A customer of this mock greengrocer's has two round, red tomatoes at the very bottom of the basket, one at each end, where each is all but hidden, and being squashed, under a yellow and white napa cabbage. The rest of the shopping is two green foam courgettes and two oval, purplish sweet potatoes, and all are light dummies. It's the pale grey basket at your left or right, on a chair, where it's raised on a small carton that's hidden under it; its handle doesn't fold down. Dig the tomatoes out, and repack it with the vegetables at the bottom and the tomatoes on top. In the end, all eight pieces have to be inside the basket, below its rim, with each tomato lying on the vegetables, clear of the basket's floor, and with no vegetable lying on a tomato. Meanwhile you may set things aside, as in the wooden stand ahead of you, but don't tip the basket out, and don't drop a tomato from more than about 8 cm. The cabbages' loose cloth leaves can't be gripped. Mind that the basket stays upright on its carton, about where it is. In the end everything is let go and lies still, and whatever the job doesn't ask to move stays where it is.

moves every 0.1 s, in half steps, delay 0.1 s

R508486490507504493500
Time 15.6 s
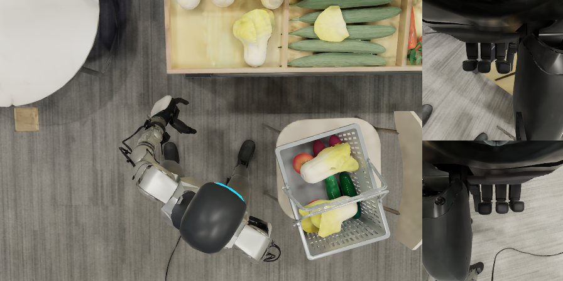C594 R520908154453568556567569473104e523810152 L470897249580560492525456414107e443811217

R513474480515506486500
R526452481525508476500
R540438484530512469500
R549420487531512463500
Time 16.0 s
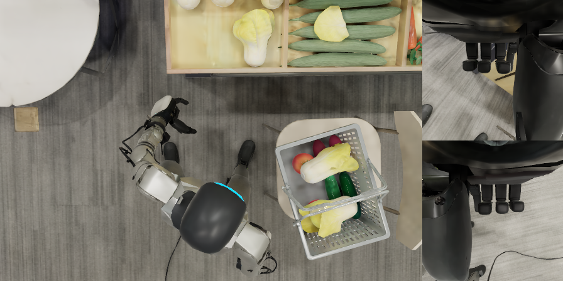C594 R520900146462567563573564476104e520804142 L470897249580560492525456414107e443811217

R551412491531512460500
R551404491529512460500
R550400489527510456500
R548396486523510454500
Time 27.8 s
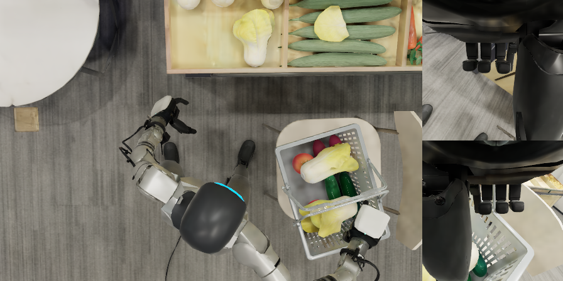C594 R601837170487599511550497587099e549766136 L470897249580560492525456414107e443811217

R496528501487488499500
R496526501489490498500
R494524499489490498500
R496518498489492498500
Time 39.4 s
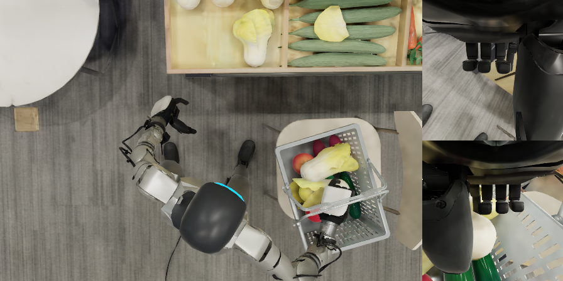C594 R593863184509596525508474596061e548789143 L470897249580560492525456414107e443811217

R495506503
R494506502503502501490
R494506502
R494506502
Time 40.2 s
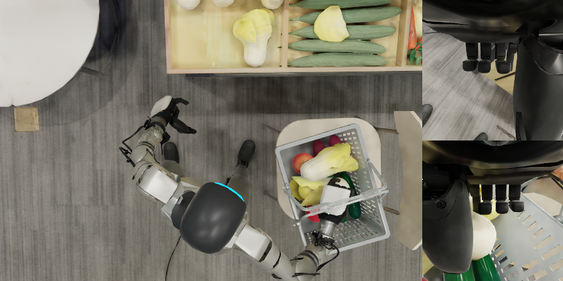C594 R592863185511596528508472596061e548790144 L470897249580560492525456414107e443811217

R494504499
R494504499
R494504499
R494504499
R497502499499502503521
R500500500499502503521
R500488493500500507515
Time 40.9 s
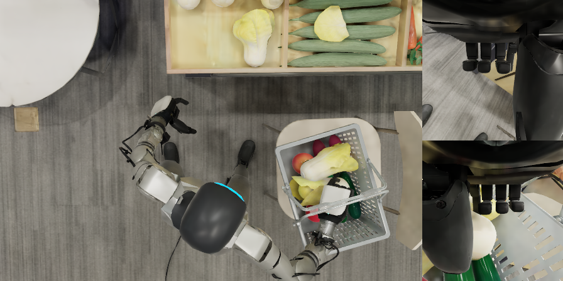C594 R592863185510596528507472596064e548790143 L470897249580560492525456414107e443811217

R505476485498498508505
R510454482500498514500
R515438483502498518500
R507436486502502525500
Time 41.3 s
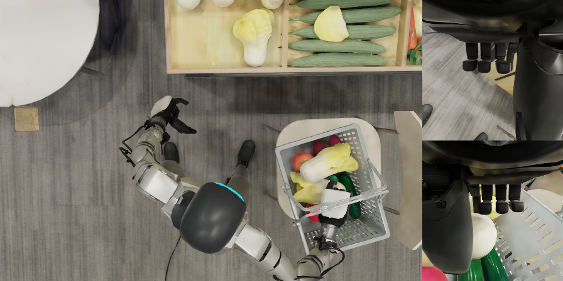C594 R590861181500597523507477597068e550785142 L470897249580560492525456414107e443811217

R495442489504504531500
R489456490504510531518
R489466490501512528518
R496472491501514521510
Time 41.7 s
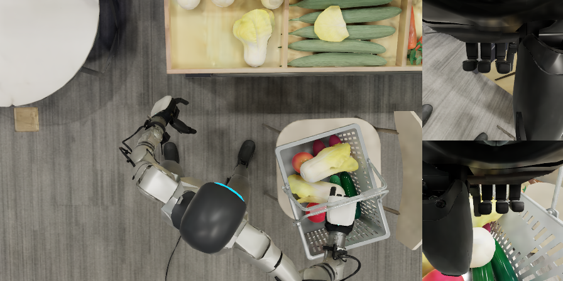C594 R586853176479595521514482597081e553776142 L470897249580560492525456414107e443811217

R498474489500518519505
R498476487498522518500
R502478492500520514500
R504482495500520514500
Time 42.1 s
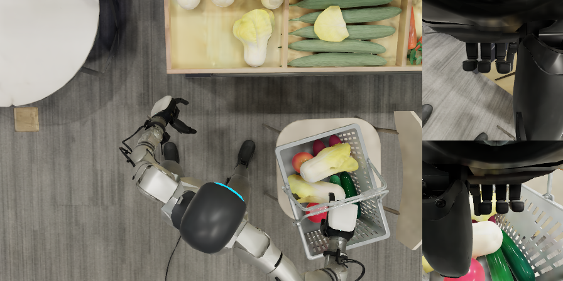C594 R582851172468593520526489596082e553772141 L470897249580560492525456414107e443811217

R506486491499524513500
R507486488497522509500
R512488492497522507500
R514492496499522506500
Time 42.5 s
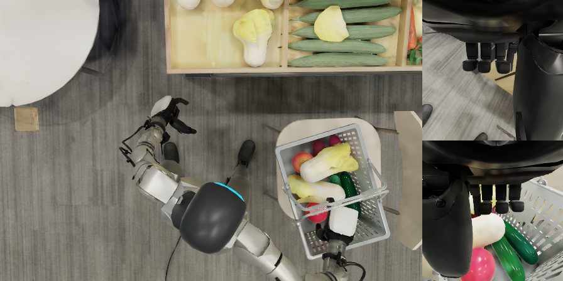C594 R580851169462590520537496593082e553770141 L470897249580560492525456414107e443811217

R517494494498522504500
R516492495499518503500
R518494495498516501500
R521496496496516501500
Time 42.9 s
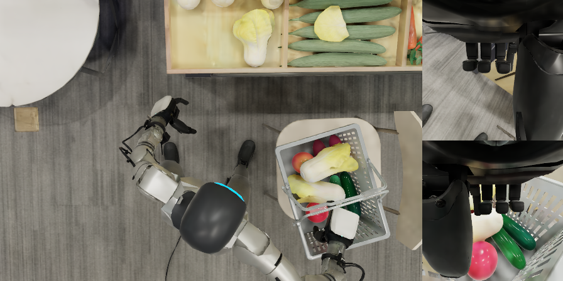C594 R580852166458588521548501588082e552769140 L470897249580560492525456414107e443811217

R520498494496516501500
R518498495496516501500
R520498494497514499500
R519498497499512498500
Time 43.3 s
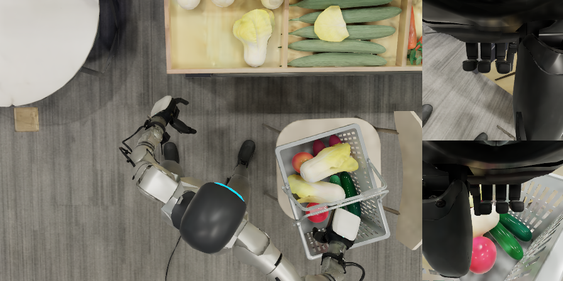C594 R580853165457588521554507584082e552769140 L470897249580560492525456414107e443811217

R519498497498510497500
R518500498498510497500
R516500499498508497500
R518500498499508496500
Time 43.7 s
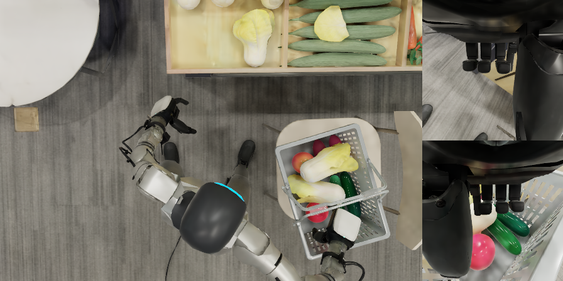C594 R581854164457588521558509581082e552769140 L470897249580560492525456414107e443811217

R516500499499508496500
R516500499499508496500
R516500499498506497500
R516500499499506498500
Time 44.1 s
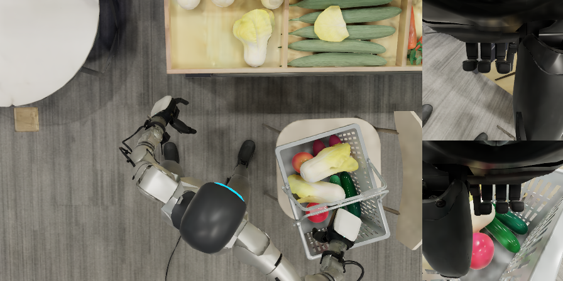C594 R581855164457588521560510580082e552769140 L470897249580560492525456414107e443811217

R516500499499506498500
R517498496499508496500
R515498497499508496500
R514498500499508496500
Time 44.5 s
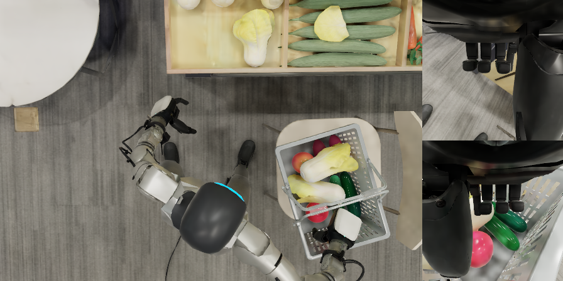C594 R581855164457588521561511578082e552770140 L470897249580560492525456414107e443811217

R517498501499506496500
R516500499501506497500
R516500499499506496500
R514498496498506497500
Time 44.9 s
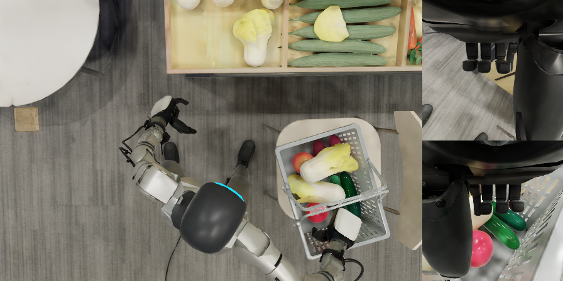C594 R582856164457588522563512577082e552770140 L470897249580560492525456414107e443811217

R513496498
R516492499
R517492501
R517492501
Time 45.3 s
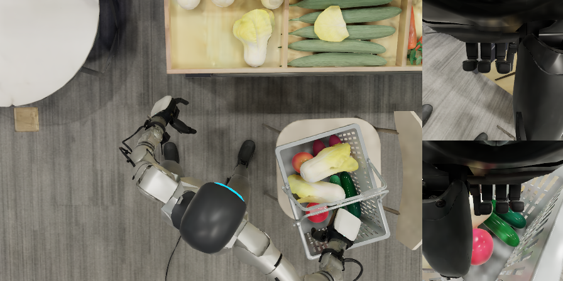C594 R581857163457588521564513576082e552771140 L470897249580560492525456414107e443811217

R514494500
R511494502
R508496502
R506498501
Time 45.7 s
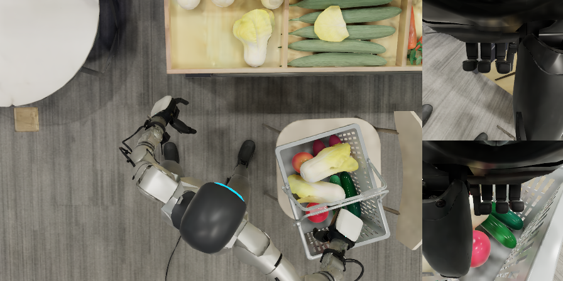C594 R583856163459588521565512575082e552770140 L470897249580560492525456414107e443811217

hold
hold
hold
hold
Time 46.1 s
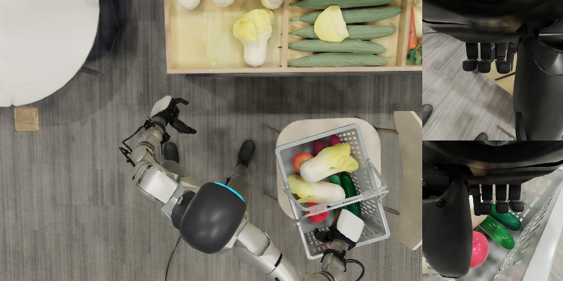C594 R584856163459589522565512575082e552770140 L470897249580560492525456414107e443811217

R501504502498508501500
R504506502496518501500
R508508505493528500500
R511508502491530501500
R511510502491530501500
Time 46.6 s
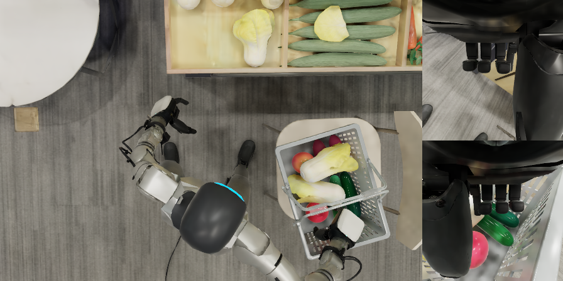C594 R585857164462589524574514566082e552769140 L470897249580560492525456414107e443811217

R508512502489528502500
R507516503491528504500
R506518501489526505500
R503526498488526508500
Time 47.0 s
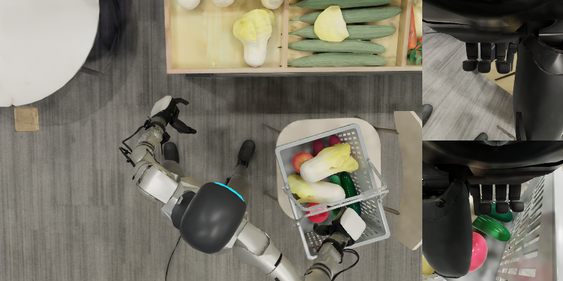C594 R587859166465590526584518551082e552770141 L470897249580560492525456414107e443811217

R496532493488522510500
R490528488489516509500
R490524485490510507500
R491524489492508505500
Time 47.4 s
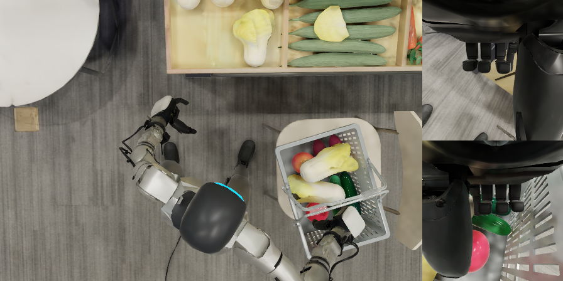C594 R587864166463589526588524541082e553775141 L470897249580560492525456414107e443811217

R491526494494506506500
R492524491493504504500
R492520491493502504500
R493518493493502504500
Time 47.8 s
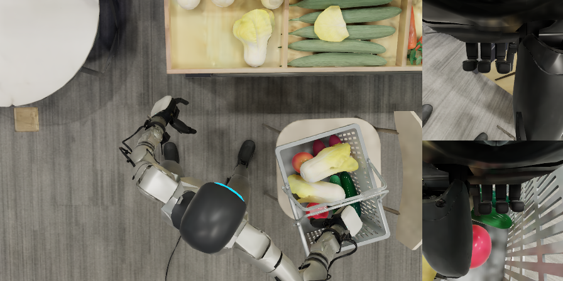C594 R585867166462588527589528536082e552778142 L470897249580560492525456414107e443811217

R494516494493502504500
R494516494495500503500
R493514493
R493512493
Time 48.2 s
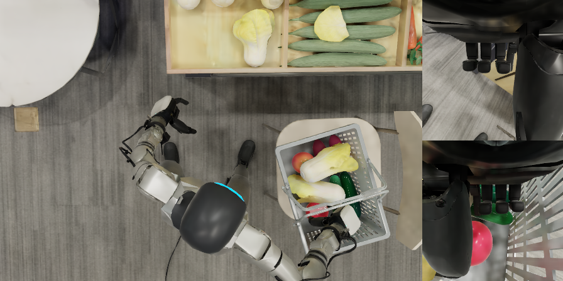C594 R585870166461588526589530533082e552780143 L470897249580560492525456414107e443811217

R493510497
R493510500497498502500
R493510500
R494510499
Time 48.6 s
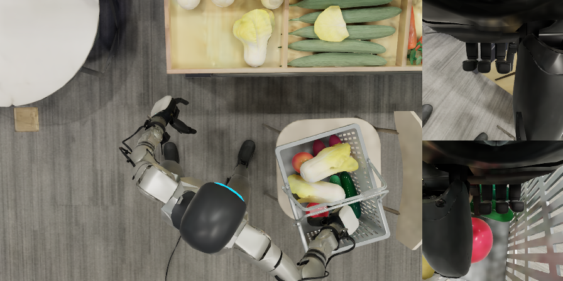C594 R584871166460588526589531533082e552782143 L470897249580560492525456414107e443811217

R495510496
R495508496
R495508496
R494506499
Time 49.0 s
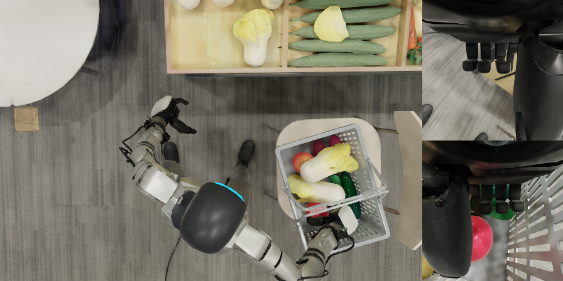C594 R584872166460588526589531532082e552783143 L470897249580560492525456414107e443811217

R494508499497496502500
R496506501
R494508499
R492508498
